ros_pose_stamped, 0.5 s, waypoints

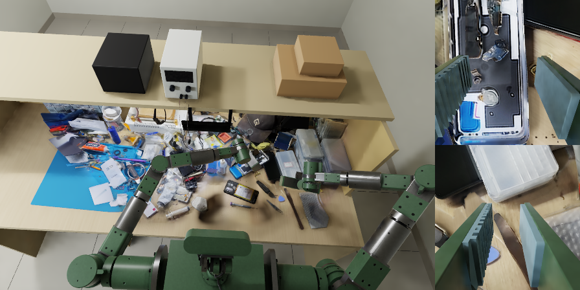R 437 -352 100, 46 -7 -88, -18 -98 -1, 21. L 570 -171 58, 24 -35 -91, -84 -54 -1, 50. Camera -108 11 1195, 56 0 -83, 4 -100 3
right_pose: {position: {x: 0.4369, y: -0.3517, z: 0.1004}, orientation: {x: 0.967, y: -0.086, z: 0.240, w: 0.017}}
right_gripper: {position: 0.0209}
left_pose: {position: {x: 0.5698, y: -0.1714, z: 0.0584}, orientation: {x: 0.855, y: -0.470, z: 0.192, w: 0.100}}
left_gripper: {position: 0.0495}

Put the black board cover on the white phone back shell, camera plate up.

right_pose: {position: {x: 0.4368, y: -0.3516, z: 0.1004}, orientation: {x: 0.967, y: -0.086, z: 0.240, w: 0.017}}
right_gripper: {position: 0.0199}
left_pose: {position: {x: 0.4997, y: -0.1092, z: 0.0699}, orientation: {x: 0.708, y: -0.696, z: 0.099, w: 0.064}}
left_gripper: {position: 0.0765}
